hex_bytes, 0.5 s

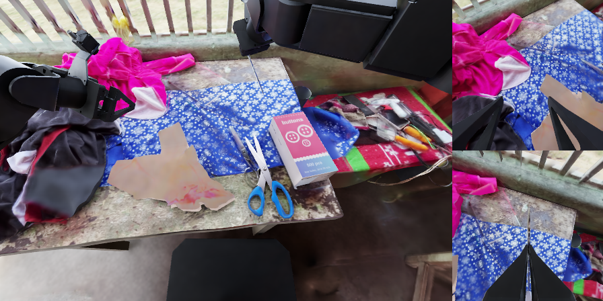R 59 291 480, -15 84 52, 93 -6 37, 3. L -249 305 312, 30 76 57, 88 1 -47, 73. Base. Camera 627, 0 86 50, 100 0 0

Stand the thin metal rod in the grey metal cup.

838DDA81B73BD83901FFF800800800800800800439800800800
